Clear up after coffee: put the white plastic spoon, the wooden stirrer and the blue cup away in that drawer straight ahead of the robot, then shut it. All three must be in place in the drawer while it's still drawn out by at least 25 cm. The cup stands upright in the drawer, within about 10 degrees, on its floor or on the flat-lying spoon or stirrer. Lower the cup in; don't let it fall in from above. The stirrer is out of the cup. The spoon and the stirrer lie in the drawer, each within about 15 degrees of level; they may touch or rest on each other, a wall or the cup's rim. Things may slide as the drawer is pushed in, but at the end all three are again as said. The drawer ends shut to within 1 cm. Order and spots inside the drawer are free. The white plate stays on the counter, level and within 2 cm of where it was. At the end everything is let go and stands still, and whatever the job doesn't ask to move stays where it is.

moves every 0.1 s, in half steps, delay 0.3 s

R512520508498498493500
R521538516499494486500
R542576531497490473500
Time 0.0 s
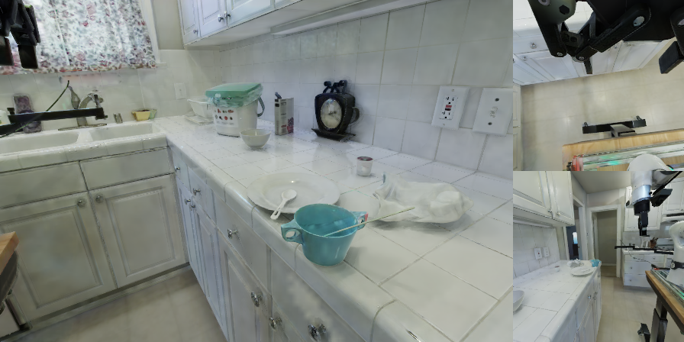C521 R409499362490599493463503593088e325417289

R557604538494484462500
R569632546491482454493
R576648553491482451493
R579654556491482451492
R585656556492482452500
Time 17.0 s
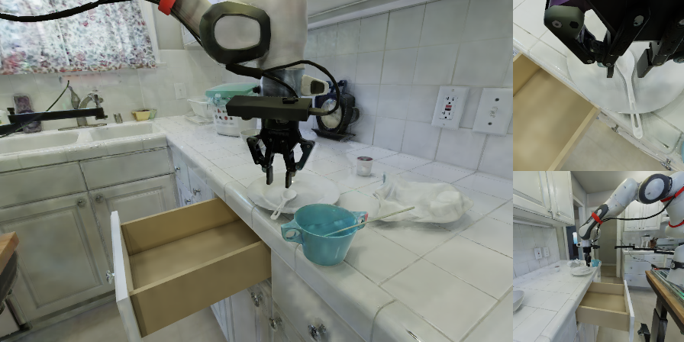C521 R513560376498600502408497540038e409441355

R520526502494496495500e492544544
R521520503494496495495e489544544
R520518502494496495495
R517518502493496496491
R516514501493496496494
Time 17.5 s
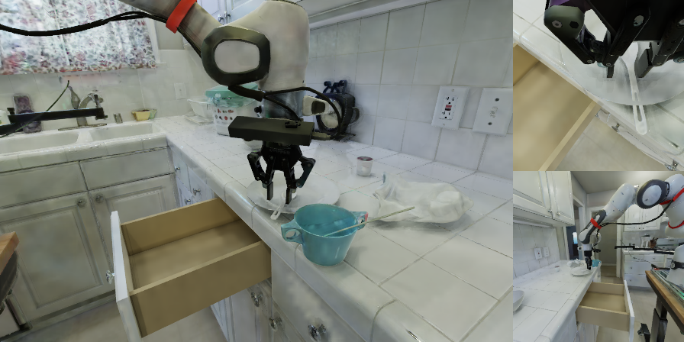C521 R513566375499600503408498539036e410445358

R517508499494498497469
R517504499494498497474e490536534
R517506499494498497477e492536533
R516506501493496496486
R513508504493496496487
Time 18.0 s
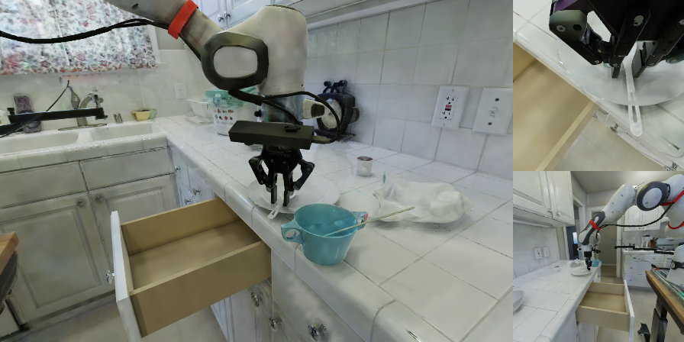C521 R514567375499600502408498539015e408448361

R507508504496498499487
R503488500497500500487
R501468496
R500438494
R498412496
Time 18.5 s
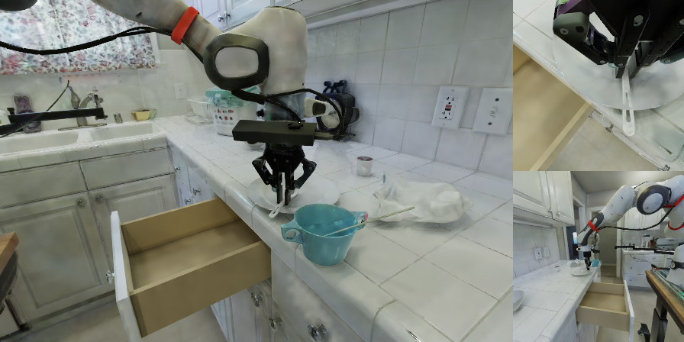C521 R516567376501600499407501537013e407451365

R494408497e476458491
R487412496e475456488
R486438495
R484464494
R484482491504504504490
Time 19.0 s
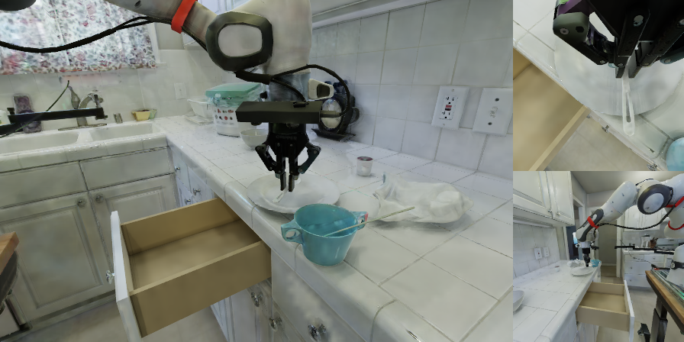C521 R518557376502600498407503536013e405450365

R485490489503504503490
R485490489503504503490
R487490488503504503490
R485488489503504503490
R488490492
R491490495
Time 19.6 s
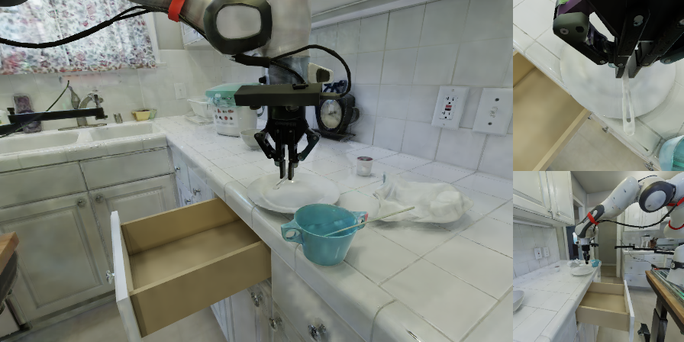C521 R517553376502600498407502536013e403448365

R494496500
R496502504
R499506504
R503506503
R506504500
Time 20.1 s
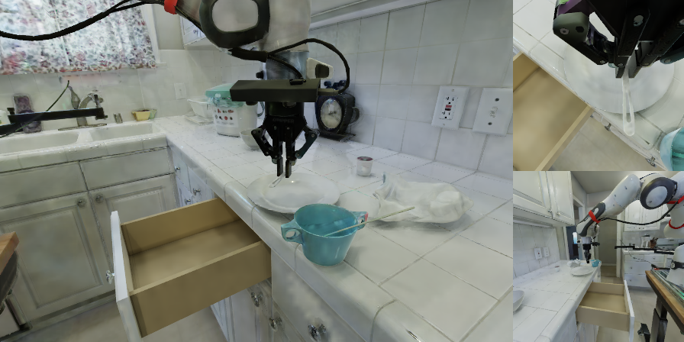C521 R515551375501600500407501537013e403445364

R508502497
R510502498
R508502500
R507502501
R506500503
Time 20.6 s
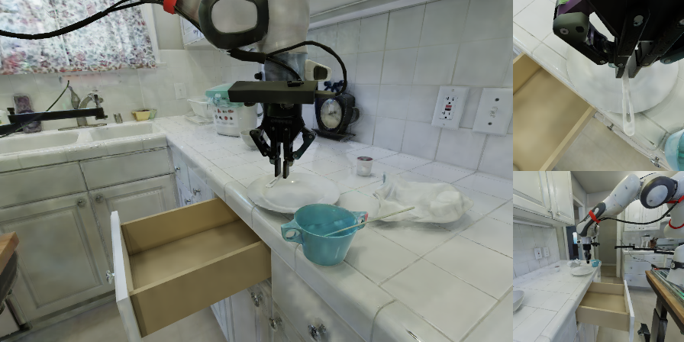C521 R515552375500600500407500538013e403445364

R504500501
R504500501
hold
hold
hold
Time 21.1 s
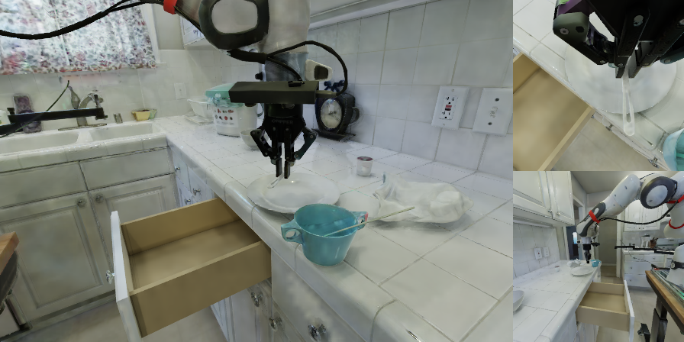C521 R515552376501600500407501538013e403445364

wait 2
R492504500499510501490
R480504504499518501490
R461504507499534501490
R443504513500546500490
R426504513500560500490
R414502514501568499490
R411498514504572498490
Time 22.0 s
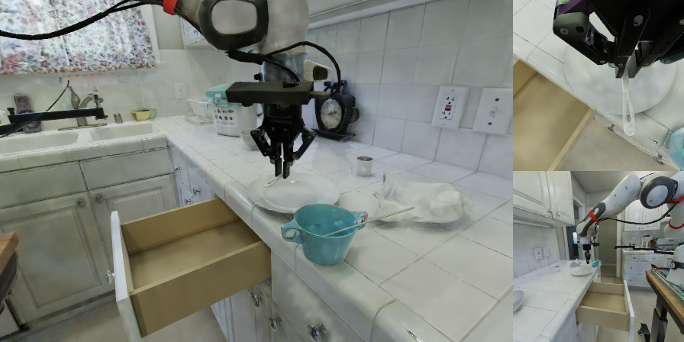C521 R513553376500600499413501549013e401445365

R410496513504574498490
R411494508506576500490
R413494507507578498490
R415496507507578498490e420478516
R415496507507578498490e420482516
